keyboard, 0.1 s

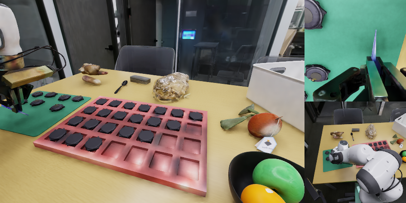R -511 277 485, -27 96 5, -31 -4 -95, 7. Camera 330, -1 47 88, 100 2 0

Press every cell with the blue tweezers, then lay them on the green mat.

> d4 f4 s6 k1 l3 x7
